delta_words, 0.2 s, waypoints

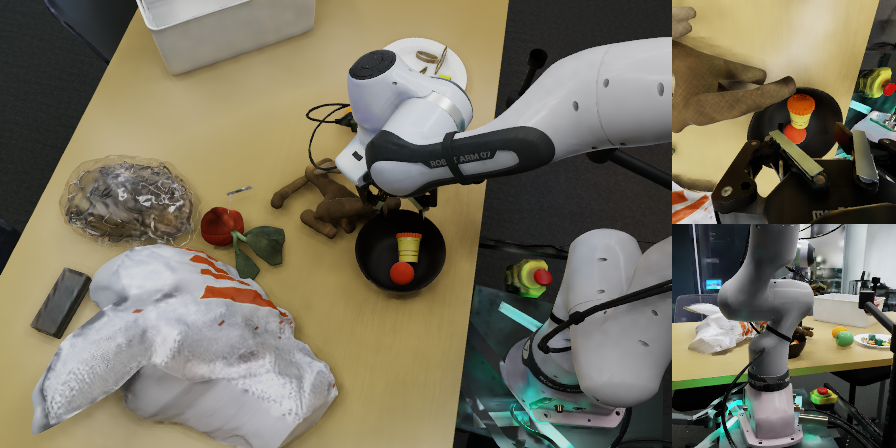R 117 954 509, 21 96 -18, 96 -24 -16, 62. Camera 1074, -1 89 46, 100 1 0

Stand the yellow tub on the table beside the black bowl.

R left 2 down 7 near 9 ccw 1 tipright 1 open 1
